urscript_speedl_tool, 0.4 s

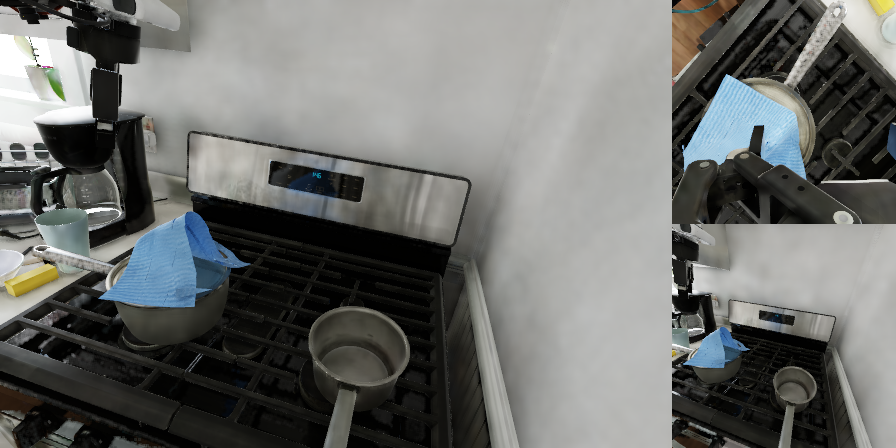R -334 136 501, -18 98 -4, -48 -5 87, 88. Camera 486, 5 43 90, 99 -11 0

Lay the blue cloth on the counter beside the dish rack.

speedl(in_tool([-0.109, -0.108, 0.015, -0.30, 0.32, 0.74]), a=5)
rq_move(0)
